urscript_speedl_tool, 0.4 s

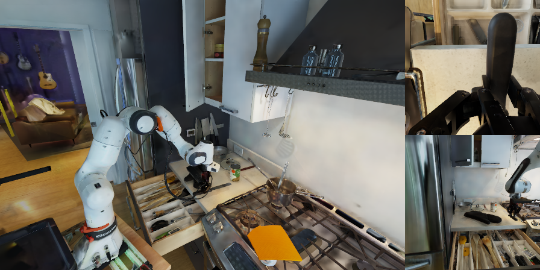R 9 796 1014, -5 100 -1, -47 -1 88, 27. Camera 867, 0 38 93, 100 0 0

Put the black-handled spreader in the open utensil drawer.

speedl(in_tool([0.247, 0.046, 0.017, 0.01, 0.00, -0.05]), a=5)
rq_move(255)
